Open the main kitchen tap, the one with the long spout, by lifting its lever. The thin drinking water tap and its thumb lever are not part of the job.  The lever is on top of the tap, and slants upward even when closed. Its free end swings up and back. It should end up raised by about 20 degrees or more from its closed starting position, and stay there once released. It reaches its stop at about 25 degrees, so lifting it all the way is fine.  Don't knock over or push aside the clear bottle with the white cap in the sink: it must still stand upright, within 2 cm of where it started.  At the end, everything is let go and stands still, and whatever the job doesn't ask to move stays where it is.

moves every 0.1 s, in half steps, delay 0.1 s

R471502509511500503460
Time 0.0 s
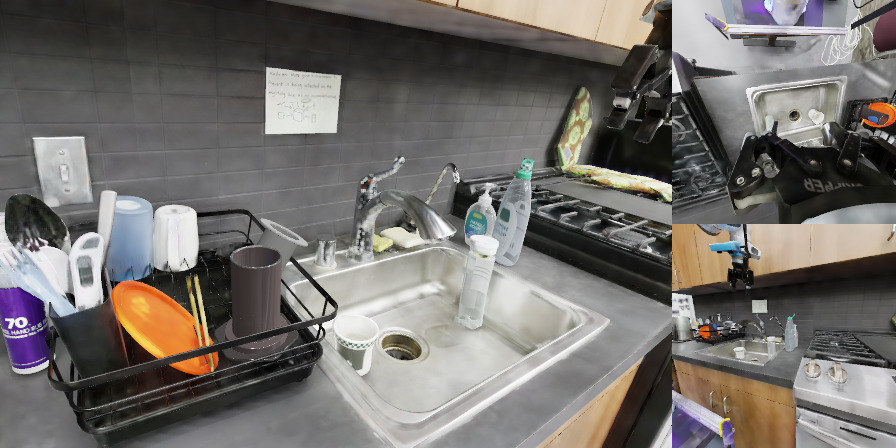C522 R607516393479597494414478453089e654462282

R440502515519498506460
R414504520529498508460
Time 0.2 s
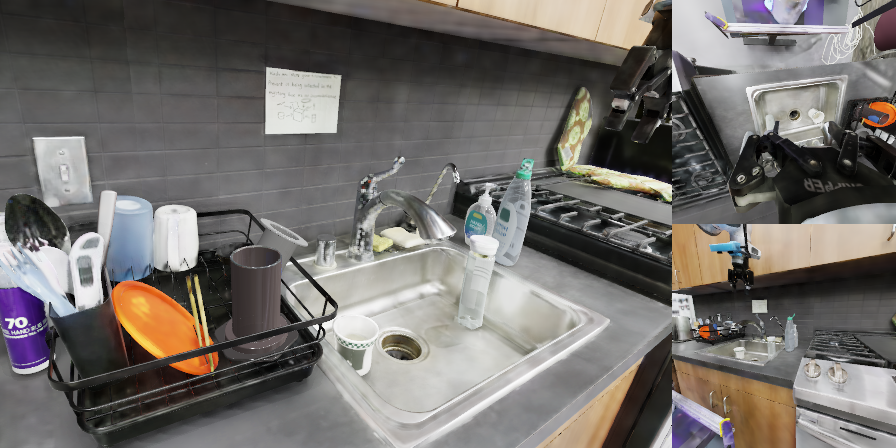C522 R606516394478598496415479453081e654462282

R428502508522498509460
R425502507523500510460
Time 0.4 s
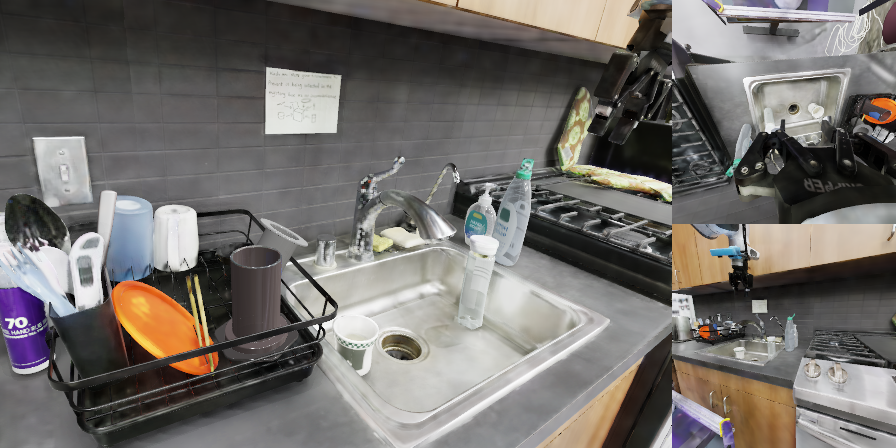C522 R600517396477597502416481450062e654462282

R422500511526500511460
R410500517532500513460
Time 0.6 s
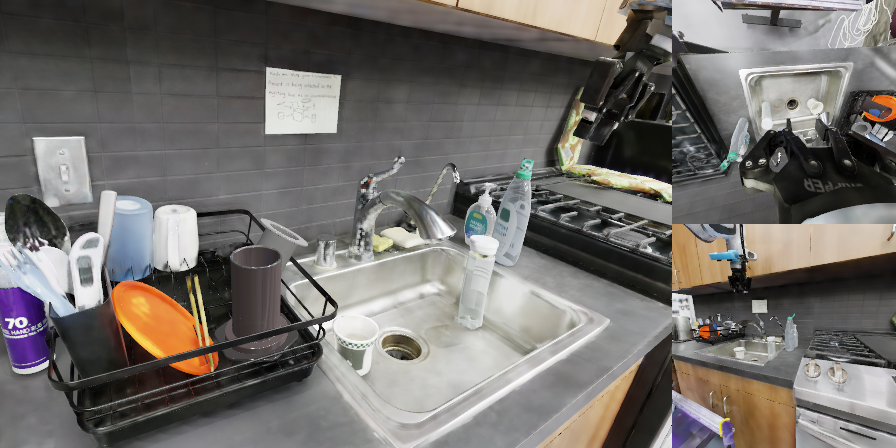C522 R595517397476597507416483448044e654462281

R402504519534500514461
R400506520534500514470
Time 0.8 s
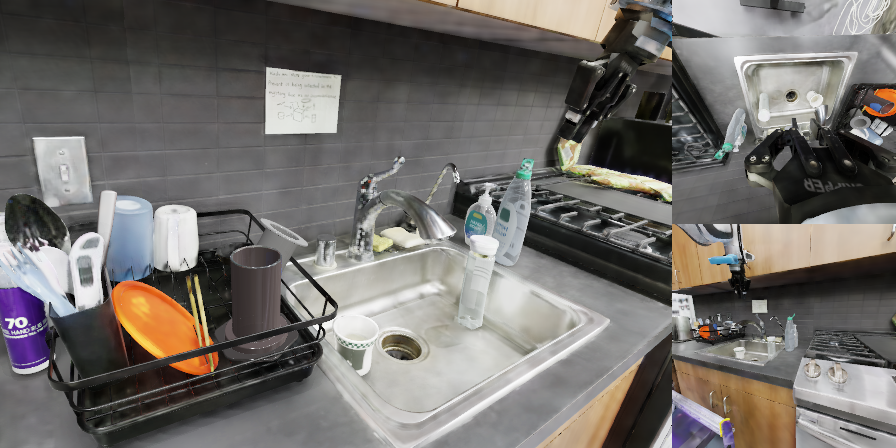C522 R588517400473595515417485446026e654462280

R403508521532500515479
R432506513522502511488
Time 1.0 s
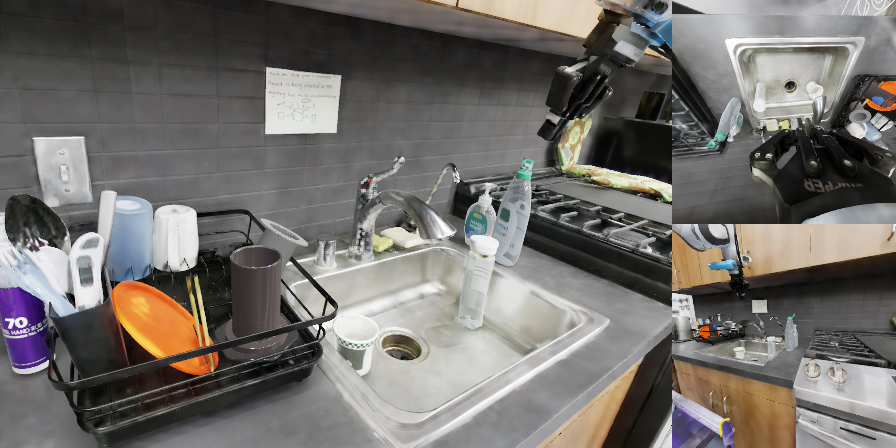C522 R581518402471593523418488444007e654463280

R434506516522500511500
R427506524524500512500
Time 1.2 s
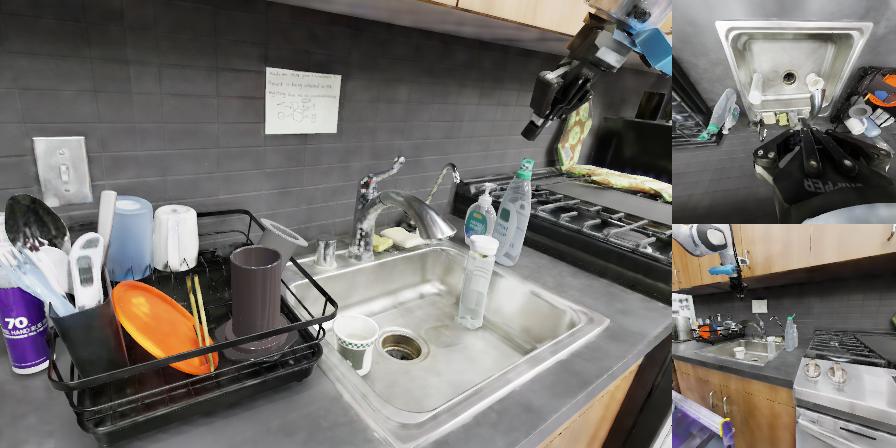C522 R575519403468590529418490443000e654462280

R413508532530500514500
R431510523521500510500
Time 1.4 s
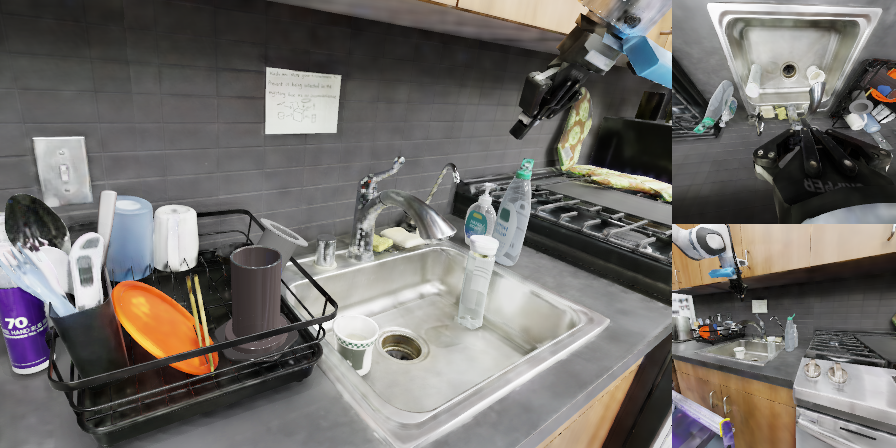C522 R572518405467588533419491442000e654462280

R432516529521500510500
R436516533521500510500
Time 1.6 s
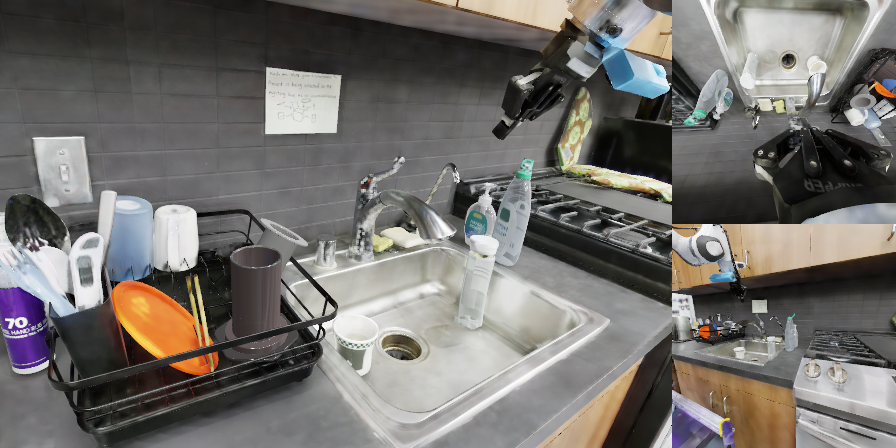C522 R565519407464584540419493441000e652462281

R436514538523500510500
R441516533520500508500
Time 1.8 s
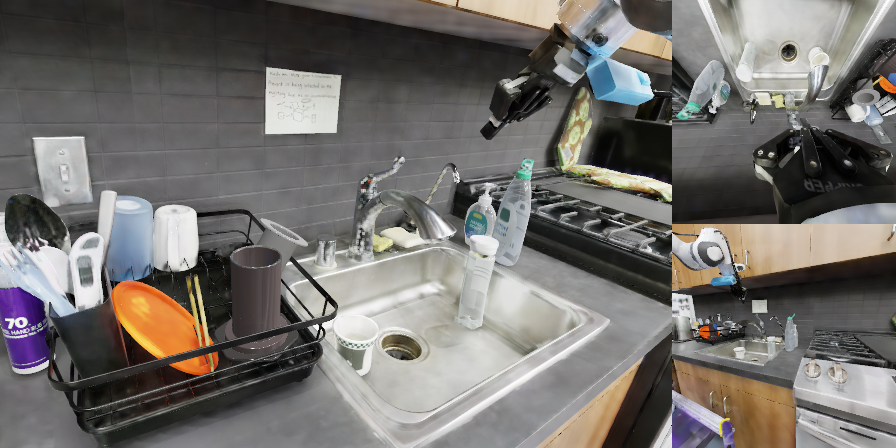C522 R562520409462582544420495441000e651461282

R452514525514500506500
R463510524512502505500
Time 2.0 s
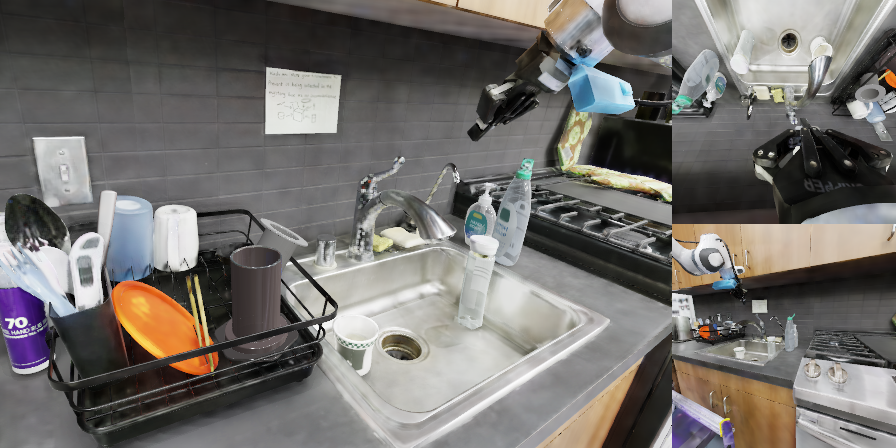C522 R557521412460578549420497440000e648460285

R469508523512502505500
R475506522511502503500
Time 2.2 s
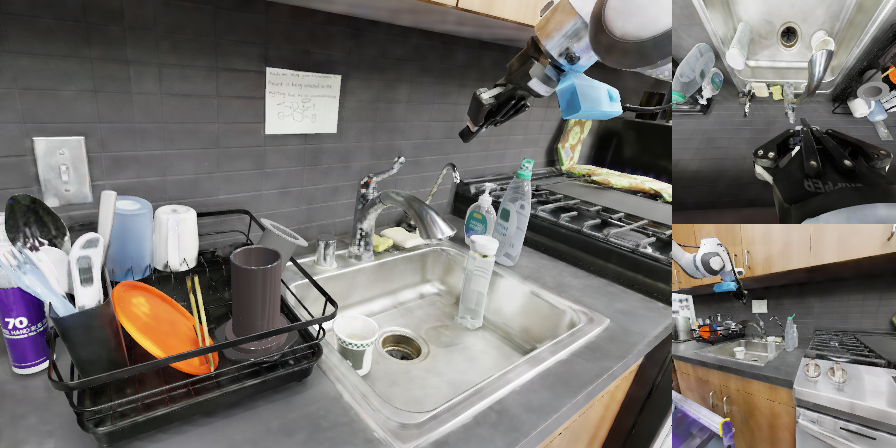C522 R555522413459577550420497440000e647459286

R479508520511502503500
R482508518508502503500
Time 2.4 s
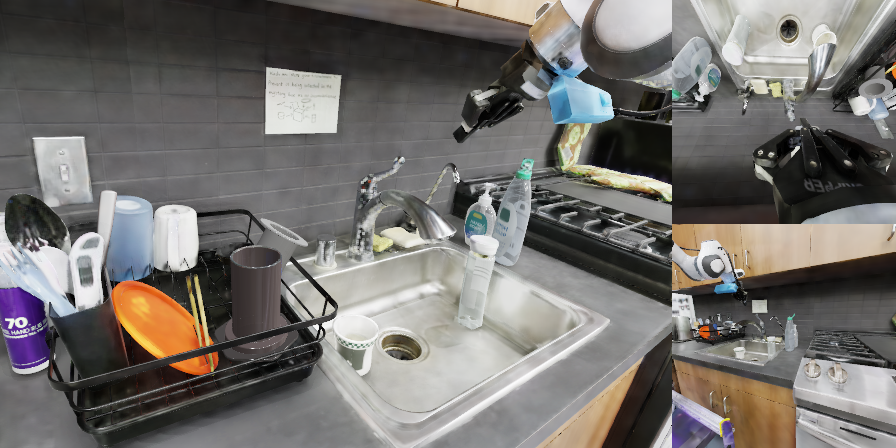C522 R553523414458575552420498439000e646459288

R485508519508502503500
R485506519508502503500
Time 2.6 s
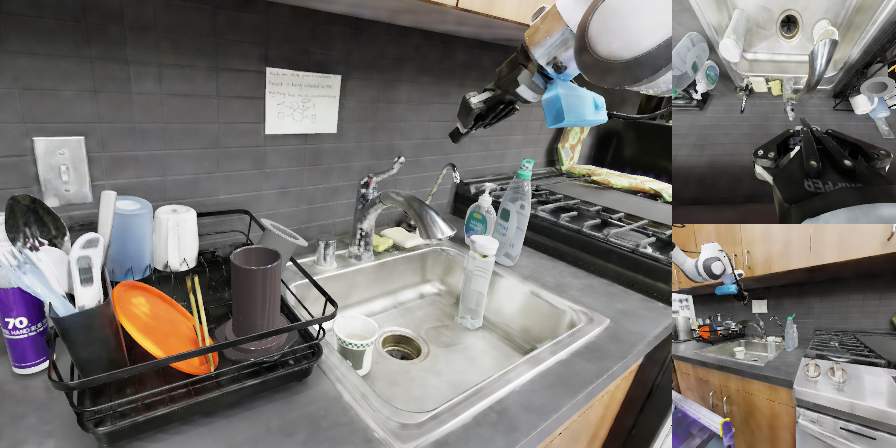C522 R551523415458573553421498439000e644458289

R487504518508502503500
R489504514507502501500
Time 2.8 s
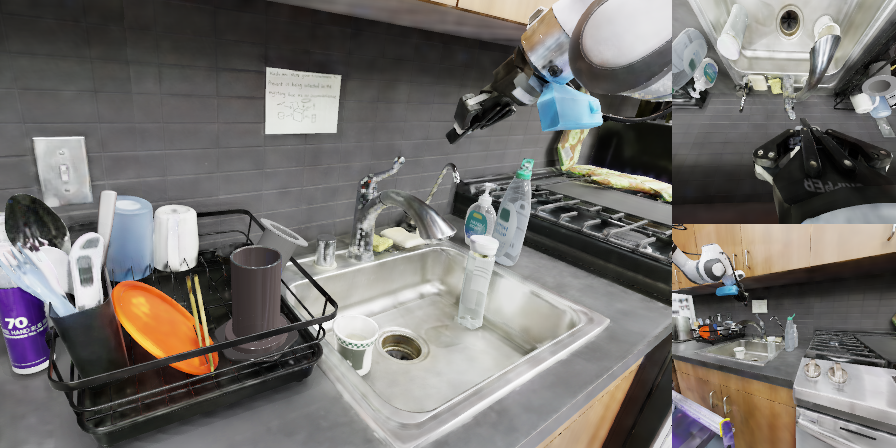C522 R550524416457572555421499439000e644458290

R494502510
R497502506
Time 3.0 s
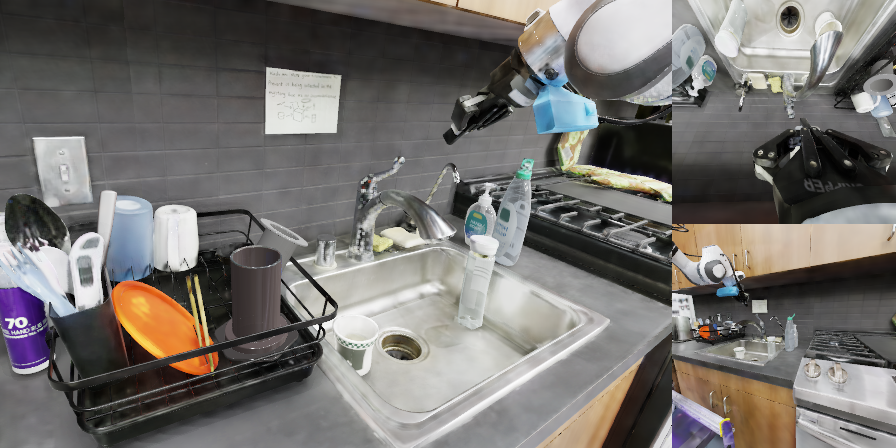C522 R550524417457571555421499439000e643457291

R498500505
R500498504
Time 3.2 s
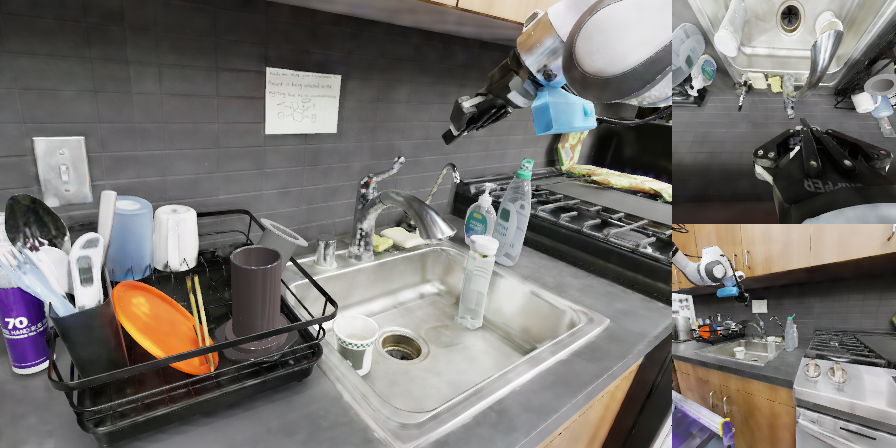C522 R549524417457571555421499439000e643457291

R501498506
R500500504
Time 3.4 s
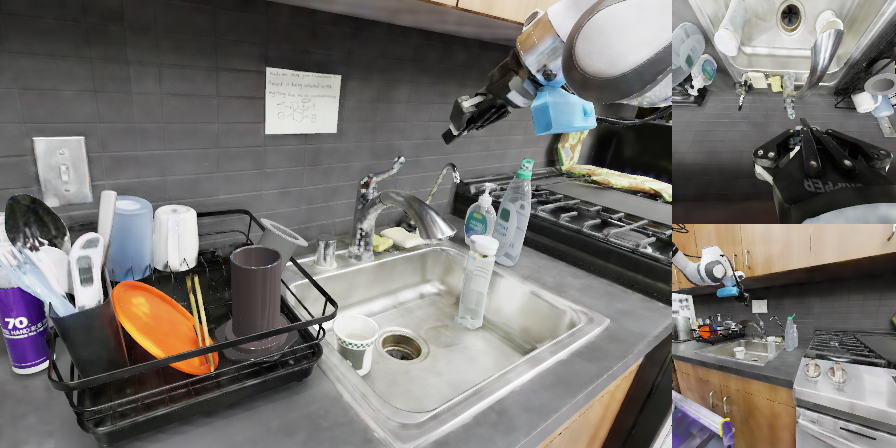C522 R549524417457571556420500439000e642457291

hold
hold
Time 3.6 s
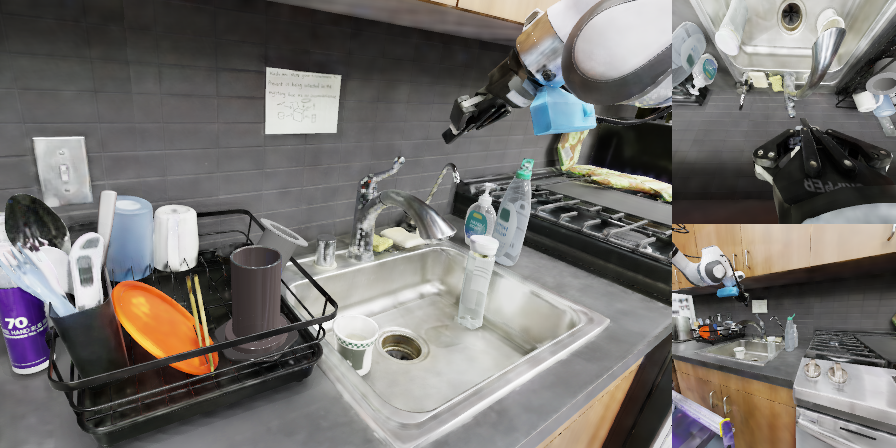C522 R549524417457570557420500440000e642457291

hold
hold
